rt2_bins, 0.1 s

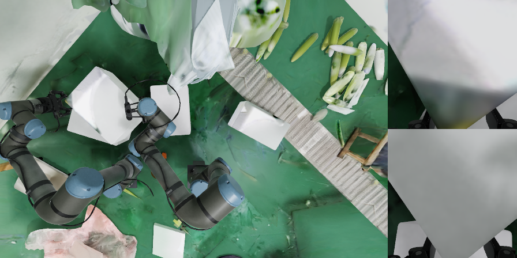R 438 76 442, -6 33 -94, 99 15 -1, 58. L 481 468 438, 14 -39 -91, -97 -22 -6, 61. Camera 452 -213 1565, -10 0 -99, 1 -100 0

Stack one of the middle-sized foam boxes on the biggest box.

0 129 131 128 128 129 131 116 125 132 128 128 128 130 105
